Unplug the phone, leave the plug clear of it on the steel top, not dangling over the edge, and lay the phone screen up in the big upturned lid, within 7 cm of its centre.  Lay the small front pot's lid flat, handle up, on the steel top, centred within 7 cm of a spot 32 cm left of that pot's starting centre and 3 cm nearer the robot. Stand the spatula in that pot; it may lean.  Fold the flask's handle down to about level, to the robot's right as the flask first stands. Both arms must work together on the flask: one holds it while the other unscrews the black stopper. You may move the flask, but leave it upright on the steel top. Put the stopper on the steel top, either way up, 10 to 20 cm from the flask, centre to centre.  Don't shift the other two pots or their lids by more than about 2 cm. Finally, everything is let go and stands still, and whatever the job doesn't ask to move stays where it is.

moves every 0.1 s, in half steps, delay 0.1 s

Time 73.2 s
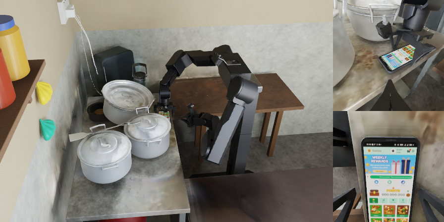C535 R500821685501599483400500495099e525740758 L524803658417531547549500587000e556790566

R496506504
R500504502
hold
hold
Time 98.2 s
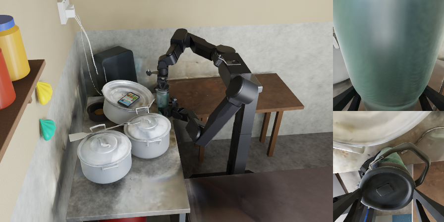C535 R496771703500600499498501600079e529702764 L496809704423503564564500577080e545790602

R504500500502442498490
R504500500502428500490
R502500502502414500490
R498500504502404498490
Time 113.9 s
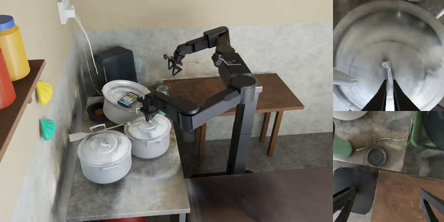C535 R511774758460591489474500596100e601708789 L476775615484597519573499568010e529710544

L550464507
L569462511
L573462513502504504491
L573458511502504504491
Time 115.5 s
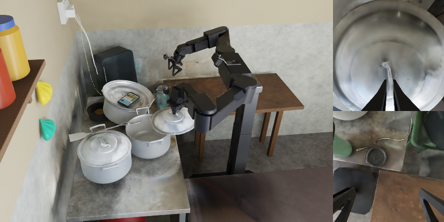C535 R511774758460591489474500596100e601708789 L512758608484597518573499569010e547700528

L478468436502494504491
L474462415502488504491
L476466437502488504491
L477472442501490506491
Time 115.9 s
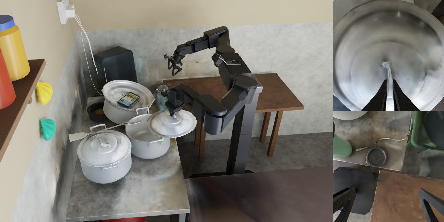C535 R511774758460591489474500596100e601708789 L509756597484597518571499570010e557698522

L480476434500494504491e554482477
L474474411500488504491e569482472
L476474435501488506491
L482484440502490504491
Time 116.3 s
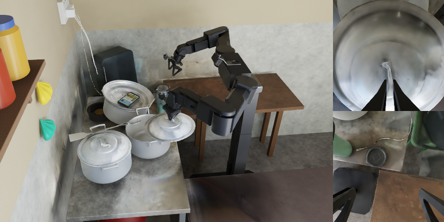C535 R511774758460591489474500596100e601708789 L507754586483597517570499572010e564697519

L484490432502496504491
L478492412502490504491
L481492430502488504491
L484494436500490504491
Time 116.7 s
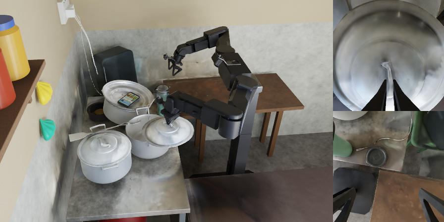C535 R511774758460591489474500596100e601708789 L504754575483597518569499572010e571698516

L487498430500494504491e535494491
L482500410502488502491e541496488
L485492428500488502491
L480486434501490506491
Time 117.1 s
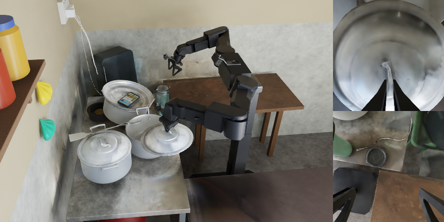C535 R511774758460591489474500596100e601708789 L502757564484597517568498574010e575698515

L482488432501494506491
L481494408501488506491
L485494428500488504491
L488500433500488502491
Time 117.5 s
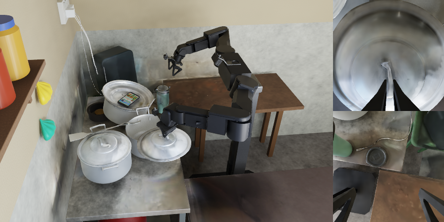C535 R511774758460591489474500596100e601708789 L499756553481597517567500575010e578699514

L489506431502494502491
L486510416502490502491
L489534423500488502491
L493552443500490502491
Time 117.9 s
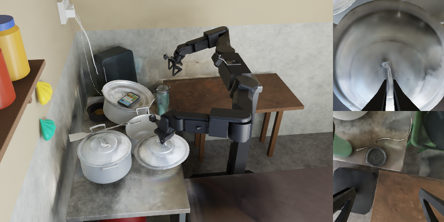C535 R511774758460591489474500596100e601708789 L496760542479596517566501575010e578700513

L503548464502494498491
L504552474
L498556482
L501564486
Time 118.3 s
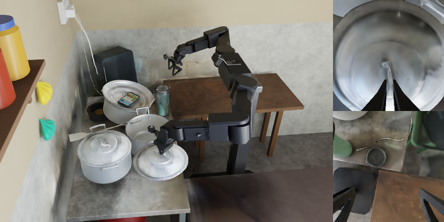C535 R511774758460591489474500596100e601708789 L496772538479596517565500576010e576703513

L503568488
L499568494
L496566498
L496564498
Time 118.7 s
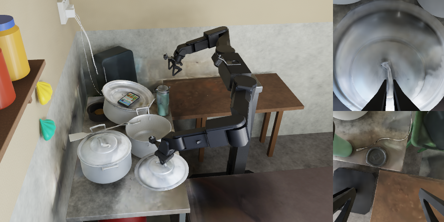C535 R511774758460591489474500596100e601708789 L497787537481597518564499577010e573707514

L495566493
L495566493
L495556493
L497544494
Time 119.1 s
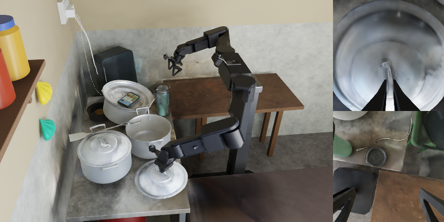C535 R511774758460591489474500596100e601708789 L496800536481596518564499577010e568711515

L495534493
L492526495
L492520497
L492514497
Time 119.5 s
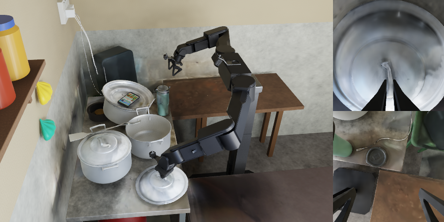C535 R511774758460591489474500596100e601708789 L497807535481597518564499577010e565714516

L492510497
L494506497
L494506499
L494508499
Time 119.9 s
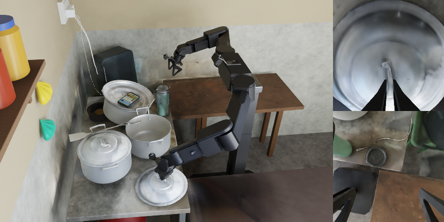C535 R511774758460591489474500596100e601708789 L496809535481596518564499577010e563715517

L494510499
L494506501
L498504500
hold
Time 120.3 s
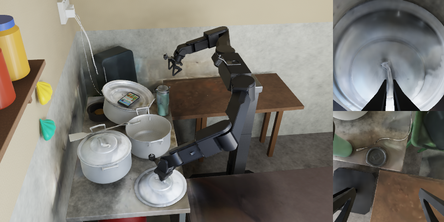C535 R511774758460591489474500596100e601708789 L495811535480596518564499577010e562715517

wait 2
L500502500498500500540
L500500500498500500540
L500470504500500502540
L499442506502498502522
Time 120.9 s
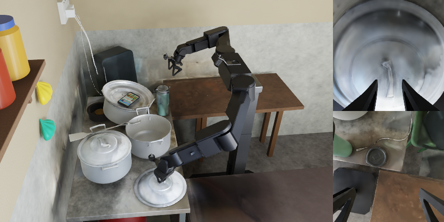C535 R511774758460591489474500596100e601708789 L496811534481597516564500577051e564715516

L491412511505490515509
L485396507506480525500
L493394513507476527500
L494398524507476527500
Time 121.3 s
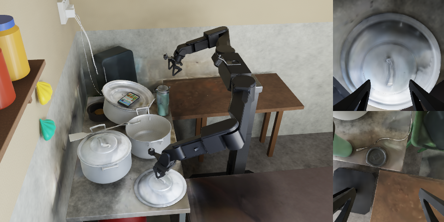C535 R511774758460591489474500596100e601708789 L494797535470594514553505585059e571711514

L493396531509476527500
L493398531509476527500
L490406537507478527500
L488412543507478527500
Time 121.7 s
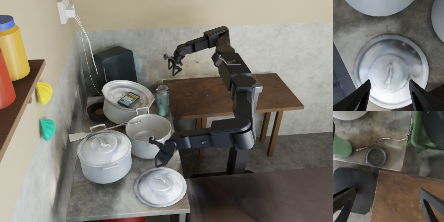C535 R511774758460591489474500596100e601708789 L491781539452587509534509594059e580708511

L482424559508482525500
L478430566508482525500
L471446576506486523500
L465456591504492520500
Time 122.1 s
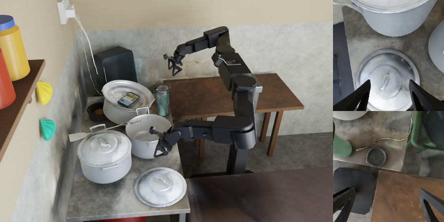C535 R511774758460591489474500596100e601708789 L487771546438579501514510598059e579708512

L474468582505496515500e451512511
L477480576505496511500e448516515
L475494570505492511500
L470492584505496511500
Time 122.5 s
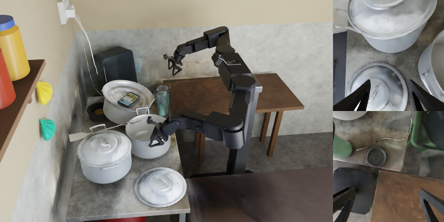C535 R511774758460591489474500596100e601708789 L480767558431572496504510599059e568710515

L473494590505496509500
L470492582505492511500
L470496584505494511500
L472496584505494511500
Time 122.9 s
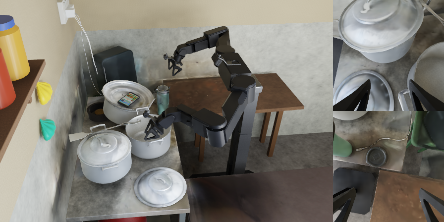C535 R511774758460591489474500596100e601708789 L473766573426566492496508600059e552714523

L472496580505492511500
L470496580505494509500
L467498577505492509500
L464496567503488510500
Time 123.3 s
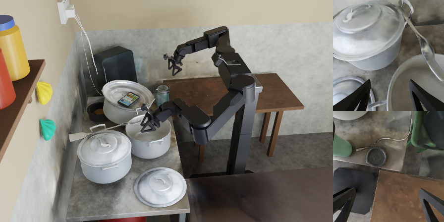C535 R511774758460591489474500596100e601708789 L467766588421561489490505599059e538719534

L466498561503488508500
L478498542503494506500
L479494528503494506500
L482494520501490506500
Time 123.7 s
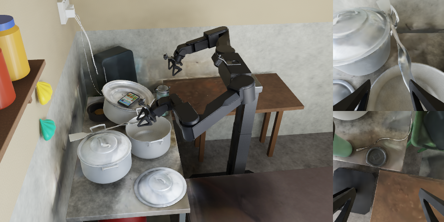C535 R511774758460591489474500596100e601708789 L463766597420558485484503599059e529724544

L479494530501494506500
L485496533504498504500
L487496515502494504500
L489496509502494504500
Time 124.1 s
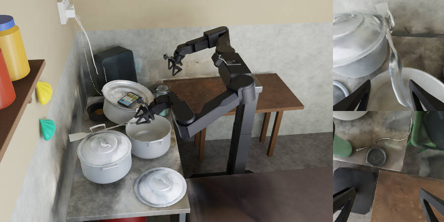C535 R511774758460591489474500596100e601708789 L460766602418555483480502598059e525726549

L491494513
L491496511502496502500
L491494509502494504500
L491496513
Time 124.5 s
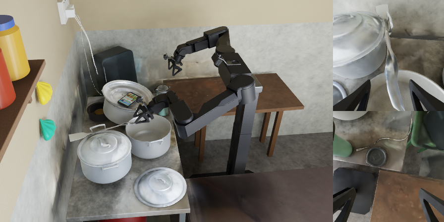C535 R511774758460591489474500596100e601708789 L458766605418553481478501598059e523727552

L495498508
L496496500
L498494496
L498494498
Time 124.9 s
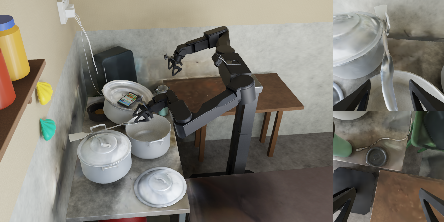C535 R511774758460591489474500596100e601708789 L457766606418553481478500598059e522728554

L498494496
L498494498
L498496498
L498496498
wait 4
L489510493500498500490
L479520490500498500490
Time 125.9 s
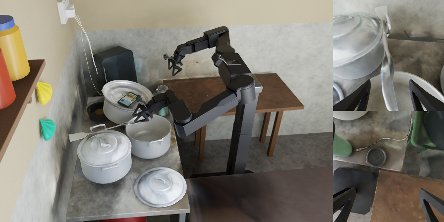C535 R511774758460591489474500596100e601708789 L457765606417553481478500597055e523729554

L481526488498496498494
L489532489
L488524497
L490524499
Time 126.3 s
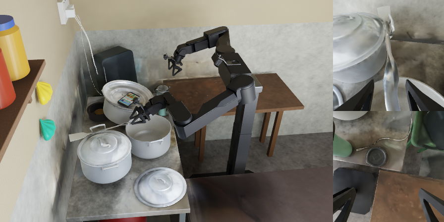C535 R511774758460591489474500596100e601708789 L453769603418553479476500597049e523730554

L492522499
L494518501
L494518501
L494520503
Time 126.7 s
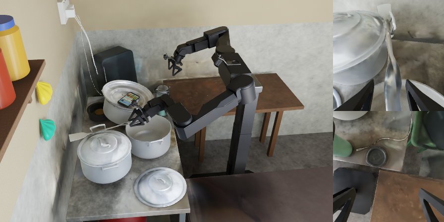C535 R511774758460591489474500596100e601708789 L451771602418553479476501597049e523732554

L496516502
L498512504
L501508506
L501508506
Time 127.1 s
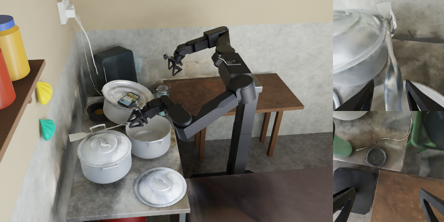C535 R511774758460591489474500596100e601708789 L450772602418553479475501597049e523733554

L503508506
L503508506
L501506506
L502502504
hold
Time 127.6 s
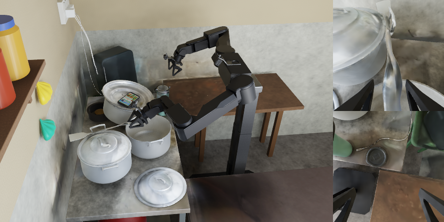C535 R511774758460591489474500596100e601708789 L450773603418553479476501597049e523733554

hold
hold
L500500500500498500460
L500500500500498500460
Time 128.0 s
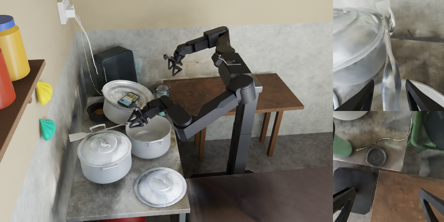C535 R511774758460591489474500596100e601708789 L450773603418553479476501597035e523733554

L500500502500500500464
L500500502500500500473
L500500500500500500473
L500500500500500500473
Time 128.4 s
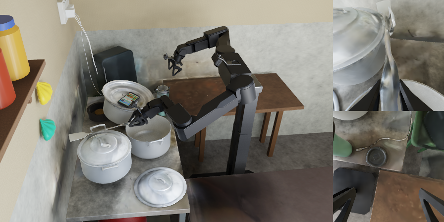C535 R511774758460591489474500596100e601708789 L450773603418553479476501597028e523733554

L498494496499500506490
L497490494497500510490
L501484488497500510490
L502476482497500512490
L504458476497500512490
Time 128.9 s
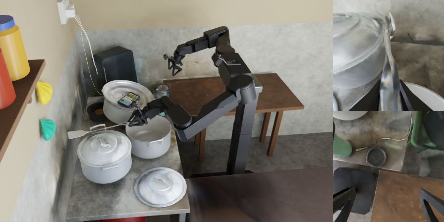C535 R511774758460591489474500596100e601708789 L449771602415547478476501597028e524734554

L509446469497498510490
L517424467497502506490
L523400474497508506490
L543406474498514504490
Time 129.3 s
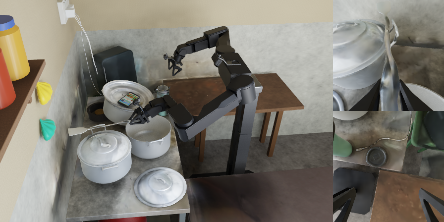C535 R511774758460591489474500596100e601708789 L453762599413545479477501597028e526729549

L561436474500518496490
L573458473499520490490
L548464478498514498490
L546454482500514500490e543466454
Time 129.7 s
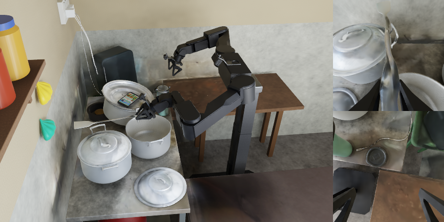C535 R511774758460591489474500596100e601708789 L463754595414550489488502599028e533718539

L558460481501516494490
L569446470500518496490
L545450474500510500490
L548460478500512498490
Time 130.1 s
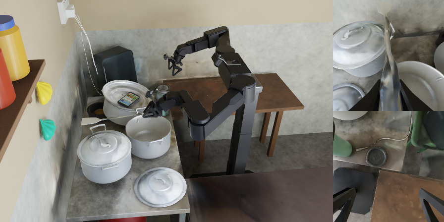C535 R511774758460591489474500596100e601708789 L473749593416554498499502600028e542713530

L560464484501518492490
L573448469501518494490
L545456470500508500490
L546462480500512498490
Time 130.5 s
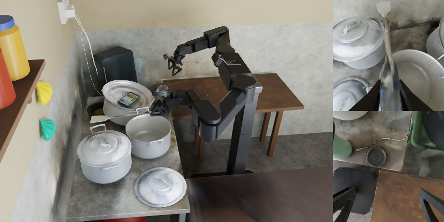C535 R511774758460591489474500596100e601708789 L484745590420560508511501599028e553708523

L562466484499522492490
L563456470498516496490
L558460465499516494490
L564472482497526488490
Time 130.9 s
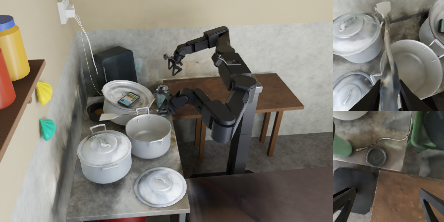C535 R511774758460591489474500596100e601708789 L495742590429568520528500596028e567704516

L563474472495524489490
L553476471495522489490
L544488478495524487490
L536492477495524487490
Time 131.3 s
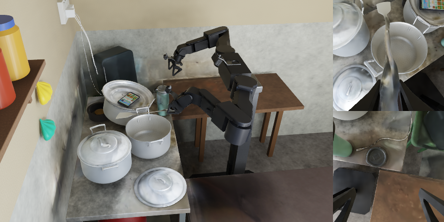C535 R511774758460591489474500596100e601708789 L508742588445577532550500586028e580703512

L527496472493518487490
L521496474493516489490
L522512482493518485490
L522526482490518481490
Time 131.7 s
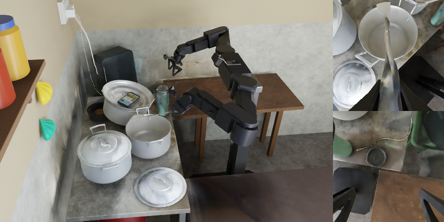C535 R511774758460591489474500596100e601708789 L514744587460584536565499576028e584704511

L507548487490508483490
L492564495491500485490
L491574507491502485490
L493572511495502489490
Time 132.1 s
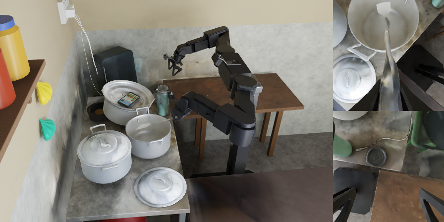C535 R511774758460591489474500596100e601708789 L515755586471590531569497572028e581705512

L493564505e472526503
L496558500e482526502
L498546504
L494530501
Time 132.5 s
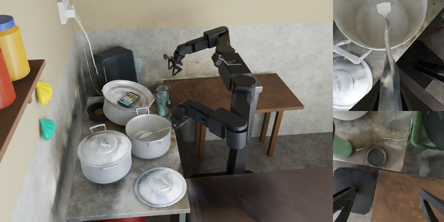C535 R511774758460591489474500596100e601708789 L514766587473591531569496573028e575709513

L498528500
L500526498
L500520500
L500510500
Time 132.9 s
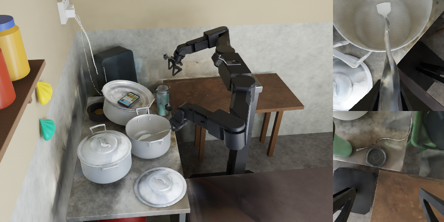C535 R511774758460591489474500596100e601708789 L513771587472591531569496573028e573710513

L500510500
L498512500502500502490
L500518500
L502518496
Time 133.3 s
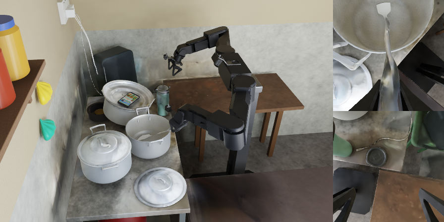C535 R511774758460591489474500596100e601708789 L513773588471590532569496573028e573711513

L500510496
L498504496
hold
hold
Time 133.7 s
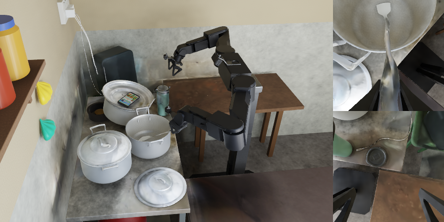C535 R511774758460591489474500596100e601708789 L513774587472591531568496573028e573711513

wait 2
L500500498500498500533
L500498498500498500533
L504474498500500500529
L504450496500500500509
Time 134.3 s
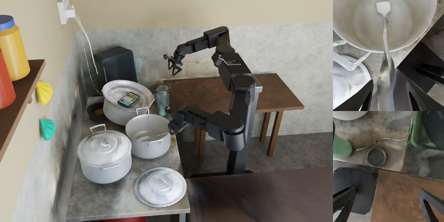C535 R511774758460591489474500596100e601708789 L513774587473591531568495573059e573710513

L501426492
L497414488501500508500
L503406472501498506500
L504396460
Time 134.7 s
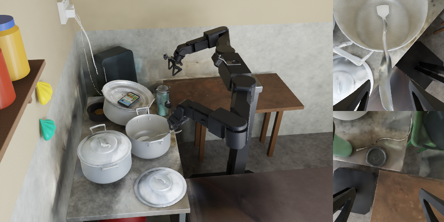C535 R511774758460591489474500596100e601708789 L514761586475591532569494572059e577707512

L495386449499496508500
L489388443499494508500
L488428459501492506500
L490466477501492506500
